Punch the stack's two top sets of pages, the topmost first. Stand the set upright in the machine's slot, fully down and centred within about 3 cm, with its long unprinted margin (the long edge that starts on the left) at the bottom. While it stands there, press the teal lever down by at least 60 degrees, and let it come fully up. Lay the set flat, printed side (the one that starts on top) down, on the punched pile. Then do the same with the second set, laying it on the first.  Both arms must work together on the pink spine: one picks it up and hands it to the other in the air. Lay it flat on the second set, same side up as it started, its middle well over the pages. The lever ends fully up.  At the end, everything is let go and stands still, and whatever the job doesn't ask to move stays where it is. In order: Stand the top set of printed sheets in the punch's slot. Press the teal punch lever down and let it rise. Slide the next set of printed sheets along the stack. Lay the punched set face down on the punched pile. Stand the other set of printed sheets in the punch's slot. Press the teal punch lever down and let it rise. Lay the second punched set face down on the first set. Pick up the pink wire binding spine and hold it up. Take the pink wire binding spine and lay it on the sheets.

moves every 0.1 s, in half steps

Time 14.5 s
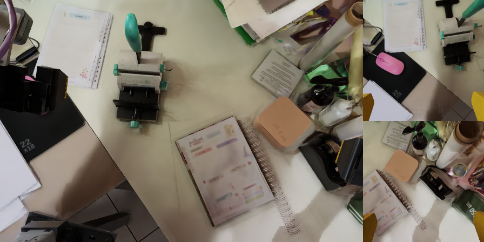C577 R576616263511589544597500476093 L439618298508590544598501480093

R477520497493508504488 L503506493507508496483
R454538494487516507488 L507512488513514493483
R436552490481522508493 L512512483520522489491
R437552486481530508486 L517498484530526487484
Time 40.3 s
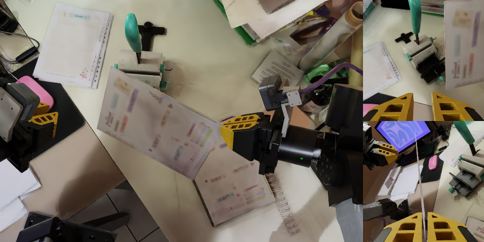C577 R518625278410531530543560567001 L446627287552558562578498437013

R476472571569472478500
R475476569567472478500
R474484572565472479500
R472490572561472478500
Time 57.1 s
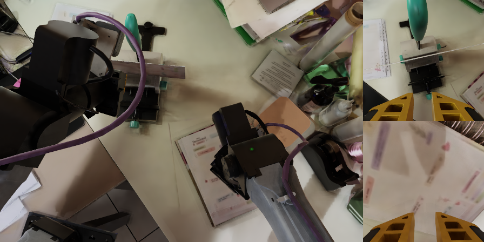C577 R528675261502600498572497431017 L470632306518582555596496473013

L517504580500472508500
L506514579502478508500
L498504560505484505500
L498506564509488504500
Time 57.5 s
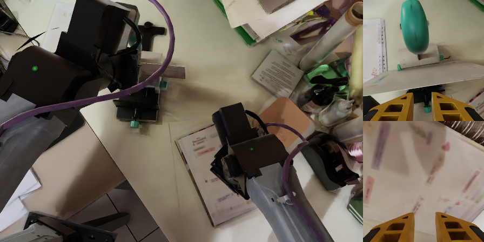C577 R528675261502600498572497431017 L473638314513585551598498479013

L494508571513490501500
L496504597515490501500
L502502613513492501500
L505490593515496501500
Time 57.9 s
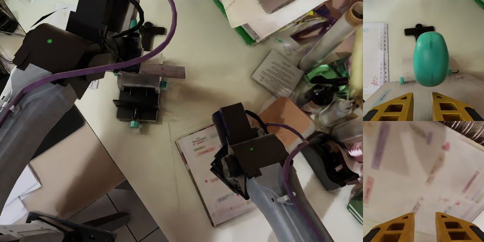C577 R528675261502600498572497431017 L473642325510586550599499484013

L509488590515500501500
L507492593515500501500
L507494601515500501500
L508508603510500500500
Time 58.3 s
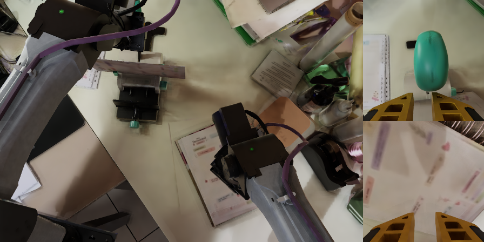C577 R528675261502600498572497431017 L473644335509586550599499484013

L509516603508500500500
L509518599506500501500
R504518501500502502500 L509530592502500501500
R509536502500506502500 L508538586500502502500
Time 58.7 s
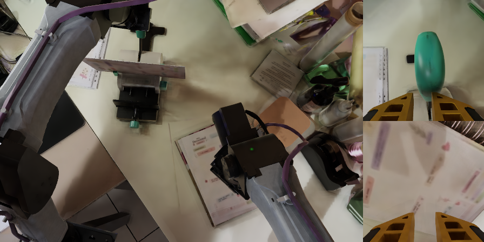C577 R528675261502600498572497431017 L474649348508587548599499485013

R511546502500508502500 L506538579499502502500
R509548502500506502500 L504546569497502503500
R504542507 L503548557497502503500
R502538508 L501546547497502503500
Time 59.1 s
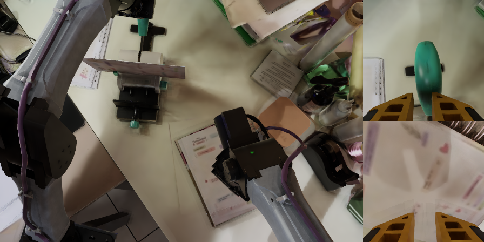C577 R529678261502600499572498430017 L475656356508589545599499484013

R501538506 L501544541
R503536503 L500540535499500502500
R502536501 L499538531499500502500
R502534501 L500536529
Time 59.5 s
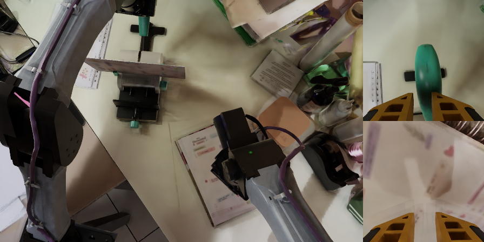C577 R529680261502600500572499430017 L476659359508590543599499484013

R504534499 L500536527499500502500
R504532499 L498536525
R504532499 L500538525497500503500
R504532499 L497540523
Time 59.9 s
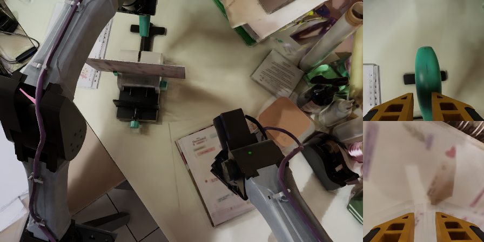C577 R529681261501600500572499430017 L476661360508590542599499485013

R504532499 L497536521
R504528499 L495534515
R504528499 L495532514
R503526497 L495532514
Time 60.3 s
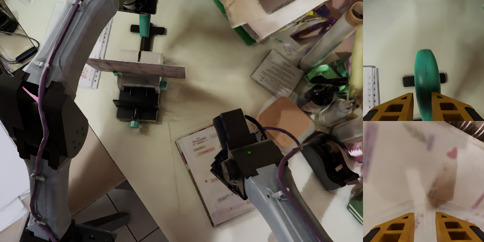C577 R529682261501600500572499430017 L476662361508590542599499485013

R503526497 L495530514
R503522497 L495530514
R502512501 L494528512
R500504502 L496520507
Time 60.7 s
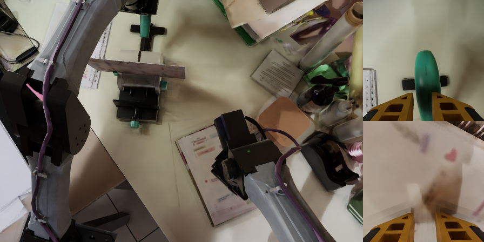C577 R529685261501600498571498430017 L476665362508591542599499484013

L495510503
L494504501
L496504501
L496504501
L496504501
L496502501
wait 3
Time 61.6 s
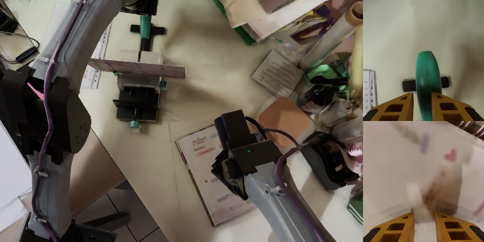C577 R529685261501600498571498429016 L476666363507591541599499484013

L499474486504500501500
L498446472510500500500
L497436468510500500500
L495408452516500498500
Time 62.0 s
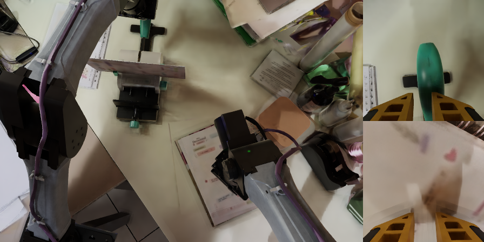C577 R529685261501600498571498429016 L475666360507591541599499484013

L498386445522500497500
L499390441522500497500
L502390438524500497500
L503400436526500496500
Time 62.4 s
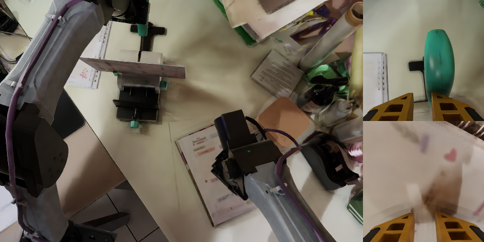C577 R529685261501600498571498429016 L472655351507589546599500485013

L506410437526500496500
L515410431523502495500
L522408427523502493500
L523414429521502491500
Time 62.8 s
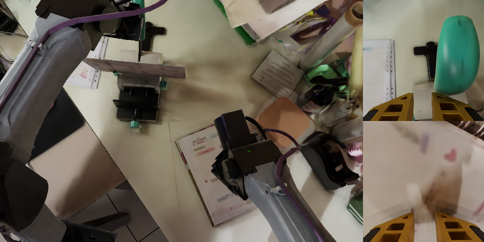C577 R529685261501600498571498429016 L470650341505587548599503484013

L521420421520500489500
L519426415520500489500
L519432430518500490500
L516416437520498489500
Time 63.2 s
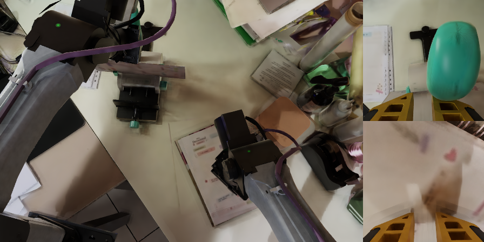C577 R529685261501600498571498429016 L470646329506587549598502483013

L510404438520498489500
L506412445519496492500
L496424456509486484500
L489444472498476476500
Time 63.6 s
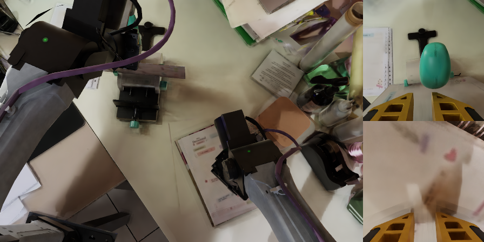C577 R529685261501600498571498429016 L471639324508585552599500485013

L484458475486470468505
L484456475483466463505
L488464476478466460505
L493476471474468459500
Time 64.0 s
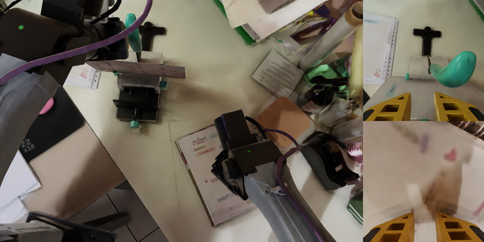C577 R529685261501600498571498429016 L466637324511587548599487502019

L497480468472470457500
L496476466472468457500
L498472466472468457506
L500470465472468457506
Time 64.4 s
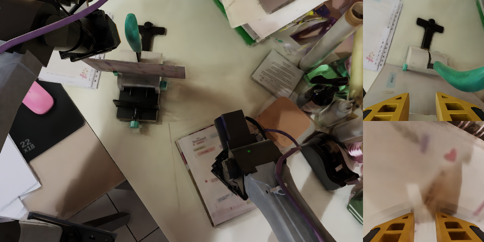C577 R529685261501600498571498429016 L462638324518591538594473522023

L500472465470470458506
L498474466470470458500
L498474464470470458500
L500474463470470458500
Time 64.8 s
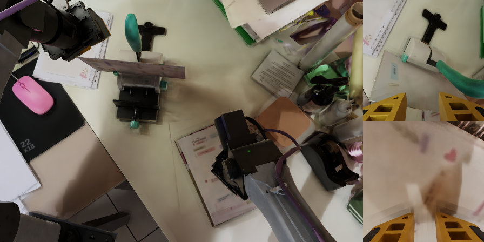C577 R529685261501600498571498429016 L458638323526592530583463542027

L502470463468470458505
L502470465468470458505
L500470463468470458505
L499472459467470456500
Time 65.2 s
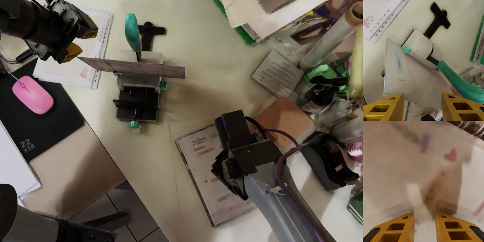C577 R529685261501600498571498429016 L453639322537590522568458560033

L499472461469470456500
L500470463471470455500
R496502482 L502470465471470455500
R495502468 L502472467471468455500
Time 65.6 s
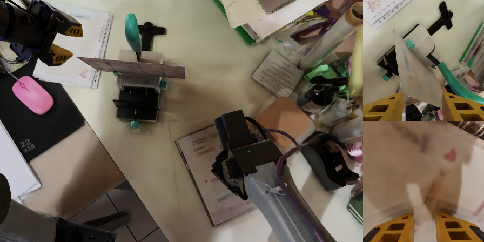C577 R529685261501600499570499429016 L448639321548586519550456575034

R491502451 L504474466471468455500
R487502437 L504476466469468456500
R486502421493498497500 L506482466467468454505
R488504414489498496500 L508490463464470453505
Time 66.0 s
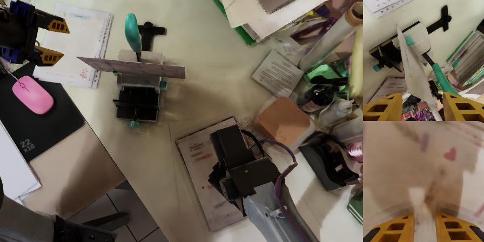C577 R527685256500600504570503429016 L443639321557580520529458586037

R492502414489500496500 L514498462460470454505
R495502415488500494500 L516498463460472454500
R499502424488500494500 L535502467462480462500
R503502436488500494500 L549504470467488471500
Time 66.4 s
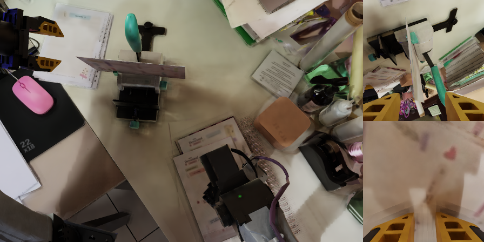C577 R524685248499600504571504429016 L441644320566574517512467594040

R507502443486500495500 L557502472472492478500
R509502451486500495500 L549492474479496482500
R510502455486500495500 L550488478484498485500
R510500457486498493500 L547486481487498487500
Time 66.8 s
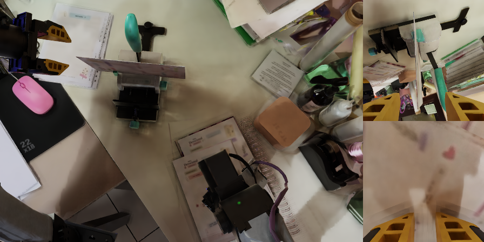C577 R524685246499600505569504428016 L444646319567573513508475596040

R510500455486498493500 L547490483487500489500
R510502455486496493500 L547492481487500489500
R512500454486496493500 L545494481489500490500
R512500454486496493500 L543494482489500490500
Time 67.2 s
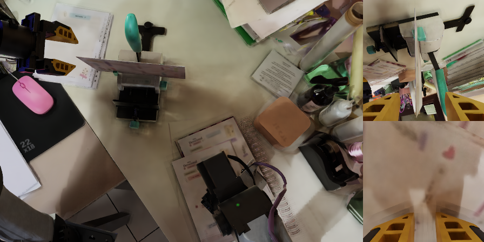C577 R523685246499600505569504428016 L447648319568573511508478597040

R512500456486498493500 L539490483490500492500
R512500456486498493500 L533484482492500492500
R515500458486498493500 L530484481492500492500
R515500458486496493500 L526482480492500492500
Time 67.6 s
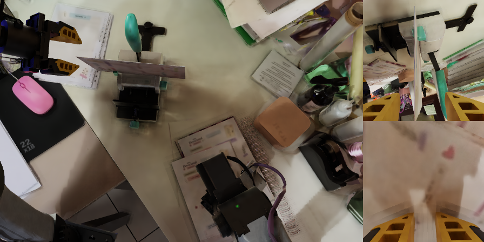C577 R523685245499600505569504428016 L448649319568573510508478597040

R515500458486496493500 L526482480492500492500
R515502458486496493500 L526482480492500492500
R515500458486496493500 L524482480494500491500
R513500460486496493500 L520482481494500493500
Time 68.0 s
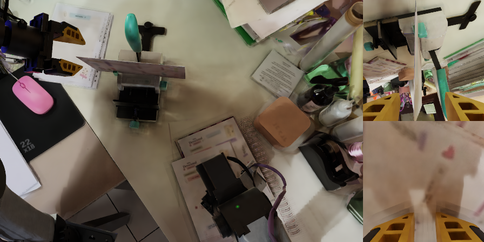C577 R523685245499600505569504428016 L450649318569572509508480598040

R513500460486496493500 L512482483497498495500
R515500459486496493500 L507482486
R513500460486496493500 L504482489
R513502460486496493500 L501484494
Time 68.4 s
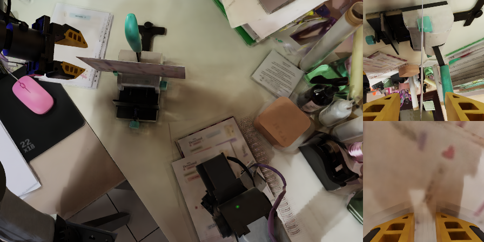C577 R523685245499600505569504428016 L451648317571570508507482598040

R513500460486496493500 L500488498
R515500459486496493500
R513500460486496493500
R513500460486496493500
R515500459486496493500
R515500459486496493500
R513500460486496493500
R513500460486496493500
R515500459486496493500
R515500459486496493500
R515500459486496493500
R513500460486496493500
R513500460486496493500
R515500459486496493500
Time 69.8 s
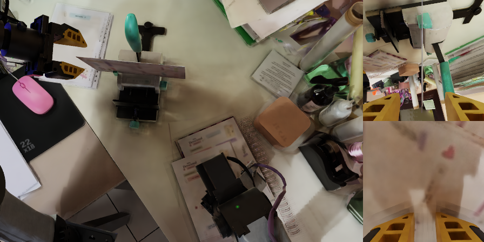C577 R523685245499600505569504428016 L451646316571570508507481598040

R513500460486496493500 L499502502500500500460
R515500459486496493500 L499502502500502500460
R515500459486496493500 L499500502500502500481
R513500460486496493500
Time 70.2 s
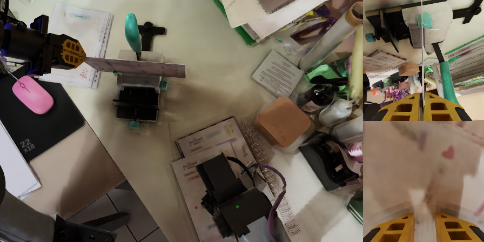C577 R523685245499600505569504428016 L451646316571570508507481598001

R513500460486496493500
R515500459486496493500 L500504502
R508490480486496493500 L500502502
R500478498486496493500 L500498502
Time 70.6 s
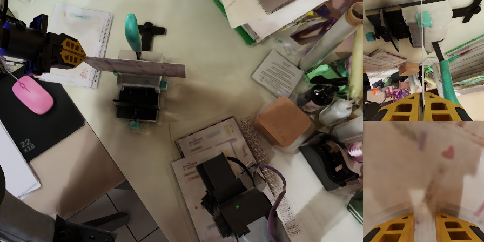C577 R523685245500600504569503428016 L451645316571570508507481598001

R515468486497494505500 L499474496506502499499
R529458475510492518500 L498452490514502497499
R548454468521488528500 L485438473523498501499
R554458469526482531500 L477426454530494505499
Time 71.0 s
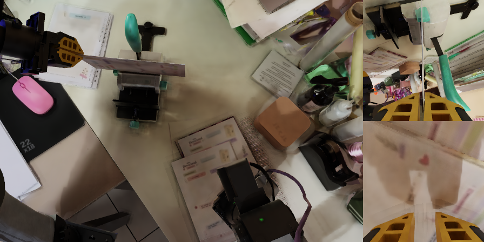C577 R529681243491599510566514426016 L451641315570570511508477597001

R540470476518480523500 L474430451530492505499
R541478480515474521500 L459450446527492508500
R545480483515472521500 L447478449521492510500
R558478486520474522500 L433496444517490512500
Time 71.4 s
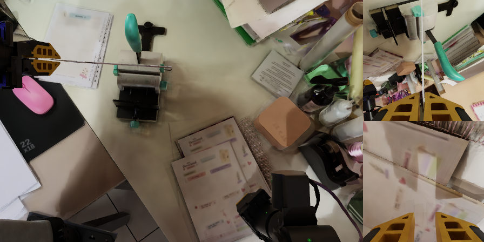C577 R540679242480596519563527427016 L443632308566570526503463593001

R534478486518472516500 L450500454512494509500
R517480486519468518500 L451496450514496515500
R509482484521466522500 L447498447516496517500
R521482483524472525500 L434500437517492519499
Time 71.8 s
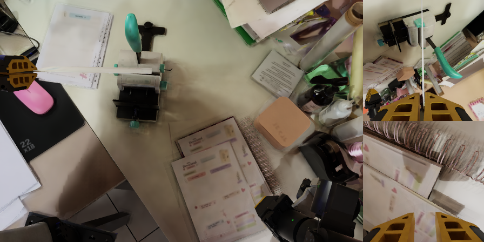C577 R548678242471592526562539432016 L434630302561571535500456590001

R507484484521474518500 L447502449512494518499
R496484482523472521500 L449502450515494519499
R491484479526470525500 L447506447518494523499
R498484476525476527500 L440506444518490523499
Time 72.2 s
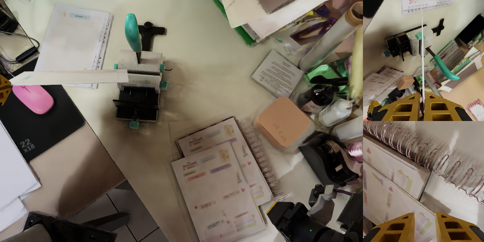C577 R552679239461586532560550438016 L424628295553571545498448585001

R497484468532474530500 L451504456523486529499
R495482460539472534500 L468506470526484533499
R494486448544472537500 L483512496529480536499
R488486441548470538500 L478510521534472539499
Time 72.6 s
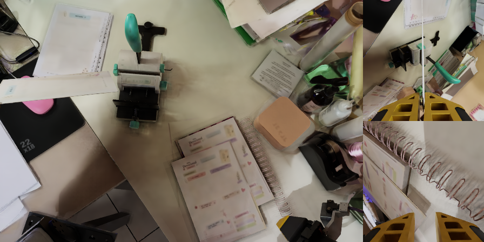C577 R557682232447574540550566445016 L422629288541572557498438579001

R480478459543472525500 L474514545534464539499
R475470481533474511500 L469516561535458537499
R475464498525476500500 L464512574535452535499
R480466501515484505500 L457506582537446537499
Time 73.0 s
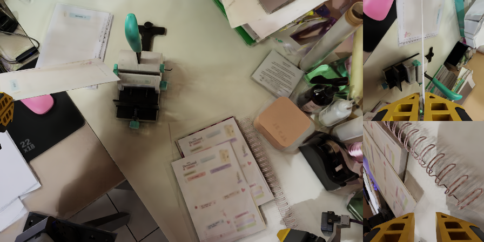C577 R556683228440566545551575457016 L424635293523570568499431572001

R480468503512490506500 L454500587541442536499
R482468502508492508500 L452496587543438535499
R484470504506496507500 L451490587547436534499
R488474503504498507500 L449484590549434536499
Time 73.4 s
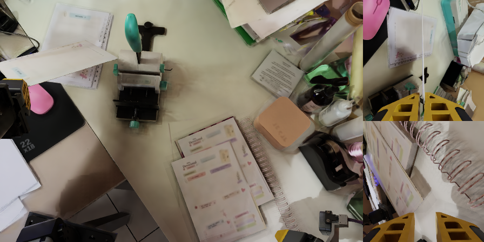C577 R555681228438564545552577462016 L424642302501566575498425566001

R494480501 L451482589551432535500
R496488501 L452484587553430533499
R498494499 L460494583551430533499
L466500576553430533499
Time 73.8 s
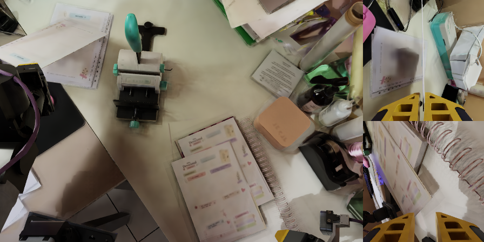C577 R554679229436562545550578463016 L425649313475556579500419558001

L483502557548440532499
L496504536546448528499
L496490519542458521499
L508492508537466516499
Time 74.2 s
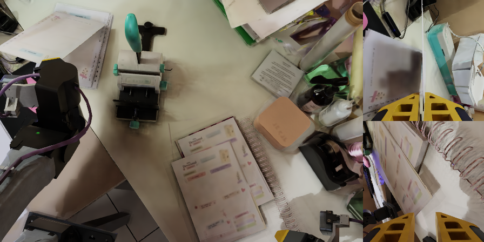C577 R554679229436562545550579463016 L429657319457545578505415552001

L515494503532472513500
L522502499527476510499
L507498494522478507499
L498496492522480505499
